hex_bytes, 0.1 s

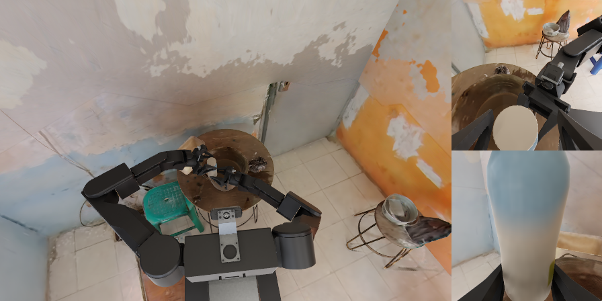R -90 1083 597, -94 0 33, 33 0 94, 43. L -87 964 589, 84 50 20, 23 1 -97, 65. Camera 1325, -2 83 56, 100 3 0

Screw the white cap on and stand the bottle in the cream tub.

800800800800800800FFF8037FF7FB80080080057D
